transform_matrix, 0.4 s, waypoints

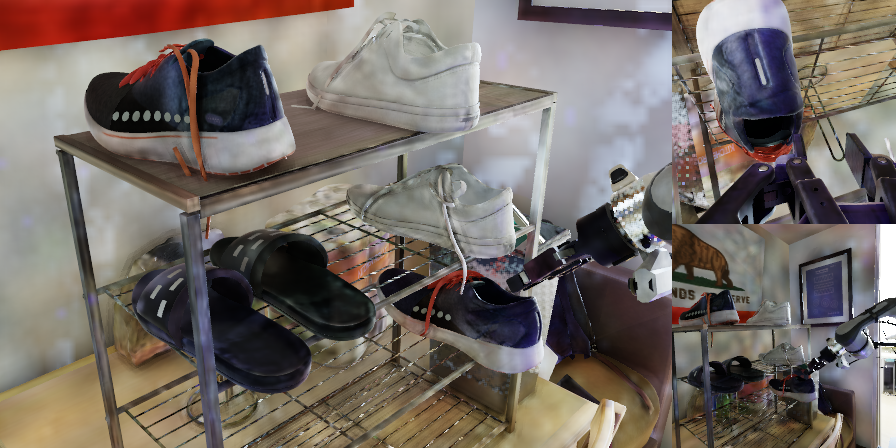R 527 -47 383, 69 26 -68, -7 95 29, 35. Camera 109 722 837, 66 -63 -40, -69 -72 0
matrix: -0.725 -0.069 0.686 0.527 0.151 0.955 0.256 -0.047 -0.672 0.289 -0.681 0.383; gripper: 0.035

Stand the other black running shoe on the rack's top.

matrix: -0.725 -0.070 0.685 0.578 0.152 0.954 0.258 -0.046 -0.672 0.291 -0.681 0.338
